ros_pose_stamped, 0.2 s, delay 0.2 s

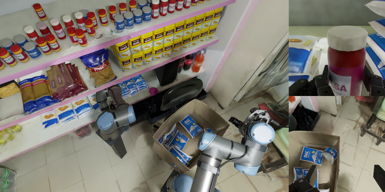R 373 -368 787, 50 0 -87, -2 -100 -2, 88. L 294 611 65, 38 89 -24, 92 -40 0, 52. Camera -184 -175 1634, 40 32 -86, 63 -78 0
right_pose: {position: {x: 0.3730, y: -0.3676, z: 0.7868}, orientation: {x: -0.966, y: 0.014, z: -0.257, w: 0.005}}
right_gripper: {position: 0.0876}
left_pose: {position: {x: 0.2941, y: 0.6108, z: 0.0648}, orientation: {x: -0.658, y: -0.434, z: -0.515, w: 0.337}}
left_gripper: {position: 0.0519}

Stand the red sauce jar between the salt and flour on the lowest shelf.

left_pose: {position: {x: 0.2965, y: 0.6200, z: 0.0556}, orientation: {x: -0.658, y: -0.435, z: -0.513, w: 0.339}}
left_gripper: {position: 0.0651}
